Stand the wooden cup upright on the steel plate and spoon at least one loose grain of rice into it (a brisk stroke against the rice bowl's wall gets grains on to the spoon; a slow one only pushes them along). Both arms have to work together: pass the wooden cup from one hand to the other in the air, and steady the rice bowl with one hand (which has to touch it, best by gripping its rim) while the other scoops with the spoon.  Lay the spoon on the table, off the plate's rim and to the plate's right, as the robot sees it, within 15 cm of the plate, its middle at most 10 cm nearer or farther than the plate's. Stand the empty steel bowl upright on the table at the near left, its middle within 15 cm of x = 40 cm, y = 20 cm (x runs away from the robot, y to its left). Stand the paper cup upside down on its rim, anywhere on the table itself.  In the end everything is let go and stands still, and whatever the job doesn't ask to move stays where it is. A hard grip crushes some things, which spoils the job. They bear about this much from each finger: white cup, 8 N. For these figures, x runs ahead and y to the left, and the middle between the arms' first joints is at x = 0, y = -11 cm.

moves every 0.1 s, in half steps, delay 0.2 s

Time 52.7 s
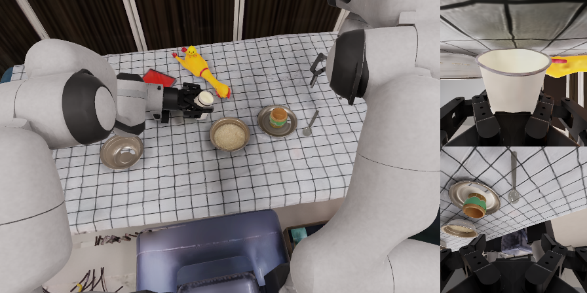C560 R582668390464570439586500450085e571577327 L494690400597523508492501600055e432589312

L500502500500500500530
L498502499500500500530
L497500500500500500527
L496494502503500500518
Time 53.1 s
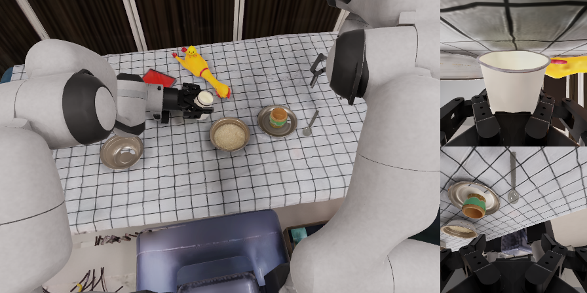C560 R583669390464570439586500450085e571577327 L494690400597523508492501600063e432589312

L483494500500500500509
L471496496
L463496493
L465494494
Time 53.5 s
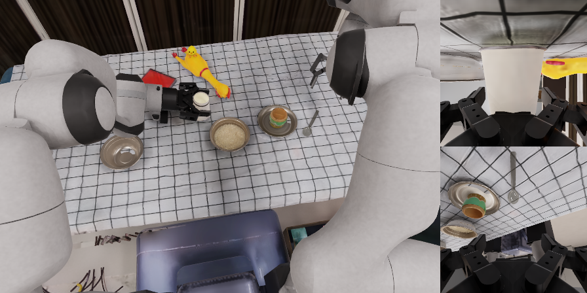C560 R583669390465571439586500450085e571577327 L492690400597523508492500600085e431589312

L469494495
L469490495
L472468495
L475446494
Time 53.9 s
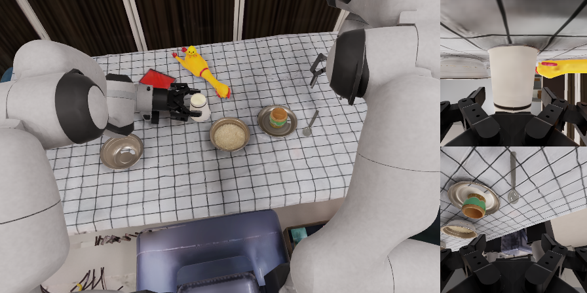C560 R583669390465571439586500450085e571577327 L485690399597523508492501600085e429588311

L479420495
L482408494
L485424494
L487446493
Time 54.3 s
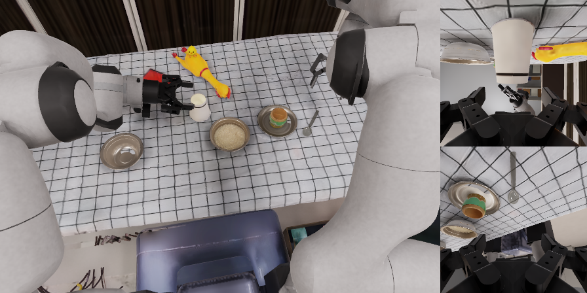C560 R583669390465571439586500450085e571577327 L480678399597523508492500600085e427581308

L493480495
L500494497
hold
hold
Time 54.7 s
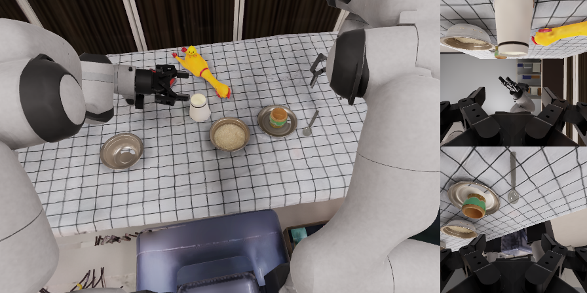C560 R583669390465571439586500450085e571577327 L478669399597523508492501600085e427575304

hold
hold
hold
hold
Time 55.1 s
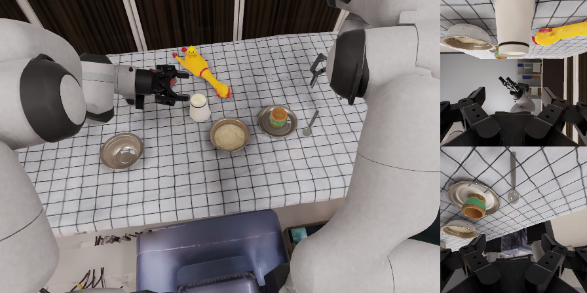C560 R583669390465571439586500450085e571577327 L478669399597523508492501600085e427575304

hold
hold
hold
hold
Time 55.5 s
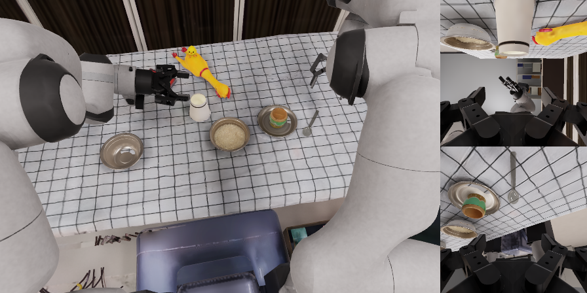C560 R583669390465571439586500450085e571577327 L478669398597523508492501600085e427575304

hold
hold
hold
hold
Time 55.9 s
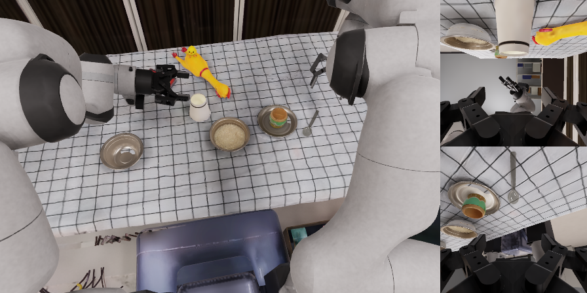C560 R583669390465571439586500450085e571577327 L478669398597523508492501600085e427575304

done
